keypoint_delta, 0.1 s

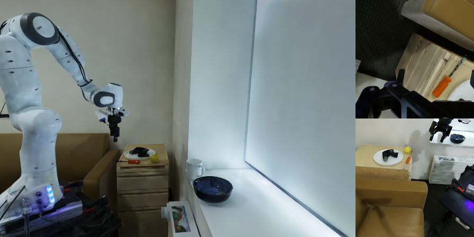R -402 271 1080, -14 97 19, -53 -23 82, 88. Camera 709, 0 13 99, 100 -1 0

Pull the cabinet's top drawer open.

R520541489492504515496484522
